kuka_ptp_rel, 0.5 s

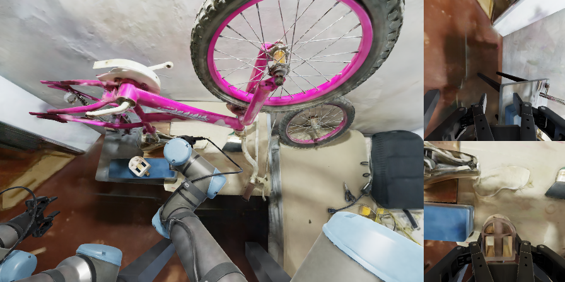R joints -37 -126 -106 -38 91 44, 466 85 101, 2 0 -100, 14 -99 0, 58. L joints -7 -101 -150 -16 63 -10, 291 598 142, 47 2 -88, 88 4 47, 56. Camera 348 -30 923, 28 3 -96, 4 -100 -2

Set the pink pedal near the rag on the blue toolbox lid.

R: PTP_REL {A1 5.82, A2 -6.31, A3 16.45, A4 -9.77, A5 -0.06, A6 14.84}
R: GRIP(17.9)
L: GRIP(56.1)
